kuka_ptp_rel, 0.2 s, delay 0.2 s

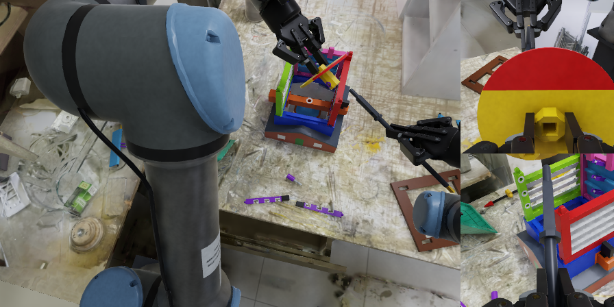R joints -90 -107 -143 19 139 -34, 445 -189 276, 41 76 -51, 83 -54 -14, 10. L joints -86 -127 -70 -125 49 146, 551 -10 333, -55 -69 -46, -81 58 10, 24. Camera 91 7 885, 36 21 -91, 23 -96 -13

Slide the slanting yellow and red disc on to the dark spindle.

R: GRIP(0.0)
L: PTP_REL {A1 -0.10, A2 -0.51, A3 0.52, A4 -0.26, A5 -0.32, A6 -0.21}
L: GRIP(0.0)
